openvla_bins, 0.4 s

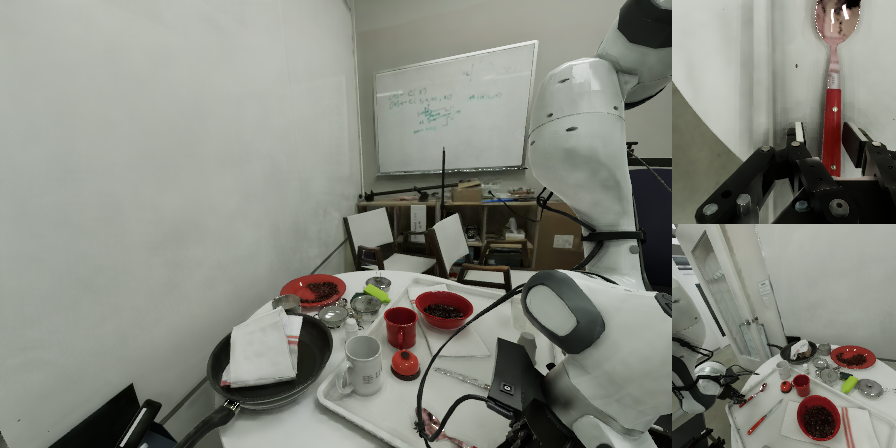R 266 383 429, -29 84 46, 58 -23 78, 34. Camera 527, -7 -97 -25

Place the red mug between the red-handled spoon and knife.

123 102 157 112 177 134 104
